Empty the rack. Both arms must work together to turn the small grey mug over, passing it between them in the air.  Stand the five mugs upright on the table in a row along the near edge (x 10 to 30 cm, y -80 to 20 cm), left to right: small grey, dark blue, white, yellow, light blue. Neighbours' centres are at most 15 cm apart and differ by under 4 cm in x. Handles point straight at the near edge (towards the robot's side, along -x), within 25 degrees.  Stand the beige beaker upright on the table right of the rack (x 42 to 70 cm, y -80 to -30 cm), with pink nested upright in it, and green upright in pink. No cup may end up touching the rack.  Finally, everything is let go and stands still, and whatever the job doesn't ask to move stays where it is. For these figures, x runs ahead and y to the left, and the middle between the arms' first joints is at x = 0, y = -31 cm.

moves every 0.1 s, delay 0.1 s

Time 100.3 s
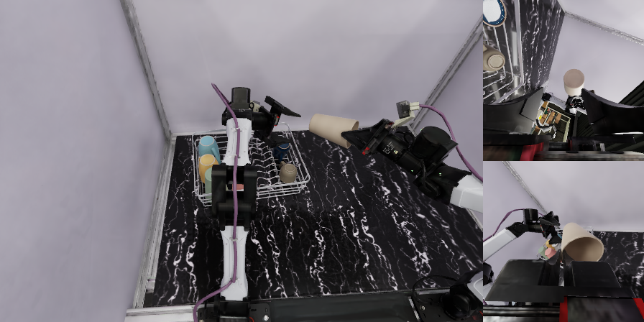C550 R576629386439500579568551552004 L539645405585539536527410534088

R560573511468497457496 L454509458514495545500
R561582507465496456496 L449511459513495548500
R564590505463495456496 L445518462511495549500
R569591500461495456496 L442526465507496550500
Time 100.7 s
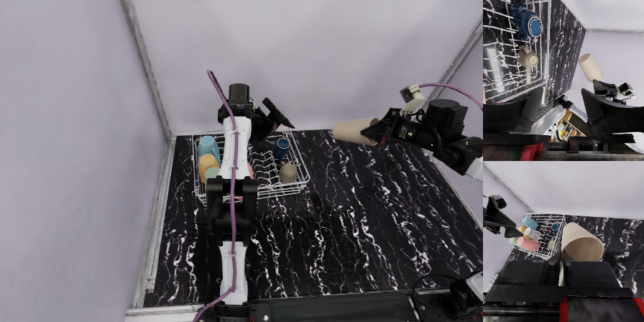C550 R597641396452543577587531537004 L527645395559563550562425521088

R573585496462494458496 L441528466505496550500
R574575493463494460496 L441529469504497550500
R576569491464494461496 L443530470504498549500
R571559489467495464496 L450532474503499545500
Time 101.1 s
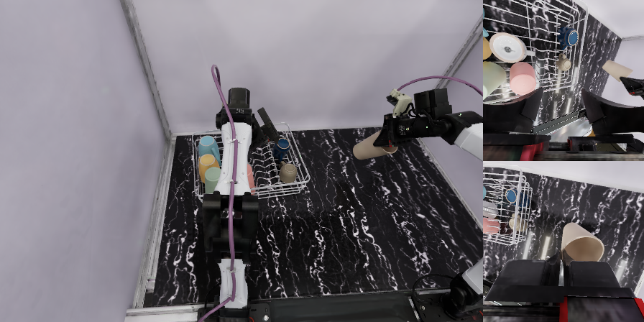C550 R614658401470574561594512532004 L514651389530578555585452521088

R566552486469495468496 L454534481503499541500
R550546482474495476496 L461530490503499534500
R536543480479495482496 L466526496504499529500
R523532480485496489496 L476513499504499520500
